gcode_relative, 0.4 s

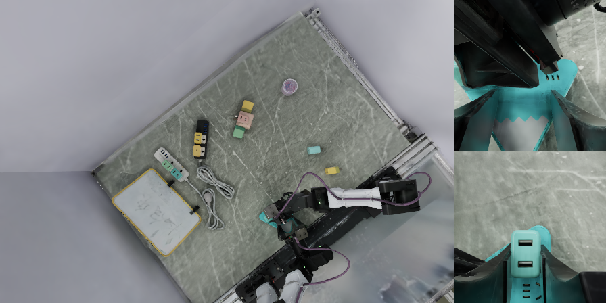R 185 119 66, 8 87 -48, 97 -17 -16, 27. L 142 76 57, 93 -23 -28, -25 -97 -2, 57. Camera 408 153 1347, 6 -5 -100, -61 -79 0

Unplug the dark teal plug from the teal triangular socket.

T1 G91 G1 X16.3 Y11.1 Z67.5 A7.7 B-4.6 C-0.7 S11.8
T2 G91 G1 X-0.1 Y0.1 Z0.2 A0.8 B-0.2 C-0.4 S58.1
